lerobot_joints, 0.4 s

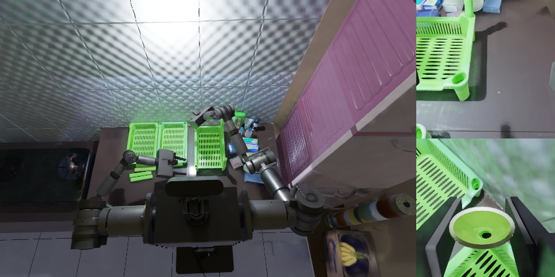R joints 151 -102 -109 -50 25 74 -20, 654 23 196, 45 43 -78, 70 -71 1, 26. L joints -95 -71 123 -111 113 -67 -124, 338 90 180, 0 -86 -51, -100 0 0, 80. Camera -132 -33 1419, 46 -2 -89, -4 -100 0
{"right_j1.pos": 151.5, "right_j2.pos": -102.0, "right_j3.pos": -109.4, "right_j4.pos": -49.7, "right_j5.pos": 25.1, "right_j6.pos": 74.3, "right_j7.pos": -20.0, "right_grip.pos": 32, "left_j1.pos": -95.3, "left_j2.pos": -71.2, "left_j3.pos": 123.2, "left_j4.pos": -111.2, "left_j5.pos": 113.5, "left_j6.pos": -66.8, "left_j7.pos": -124.3, "left_grip.pos": 100}

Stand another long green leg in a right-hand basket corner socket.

{"right_j1.pos": 151.0, "right_j2.pos": -101.7, "right_j3.pos": -109.6, "right_j4.pos": -50.3, "right_j5.pos": 25.1, "right_j6.pos": 74.0, "right_j7.pos": -20.2, "right_grip.pos": 0, "left_j1.pos": -95.3, "left_j2.pos": -71.1, "left_j3.pos": 123.3, "left_j4.pos": -111.2, "left_j5.pos": 113.4, "left_j6.pos": -66.8, "left_j7.pos": -124.3, "left_grip.pos": 100}
